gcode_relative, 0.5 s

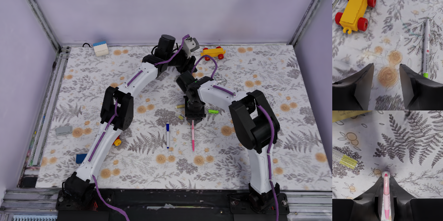R 319 -86 20, 18 2 -98, 0 -100 -2, 10. L 576 -91 65, 36 -83 -43, -92 -40 0, 38. Camera -180 -15 978, 50 4 -87, 2 -100 -3

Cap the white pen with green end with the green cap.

T1 G91 G1 X1.4 Y-0.2 Z30.4 A0.5 B-0.6 C3.9 S26.1
T2 G91 G1 X-0.9 Y-1.2 Z-0.3 A0.0 B0.0 C0.0 S38.3
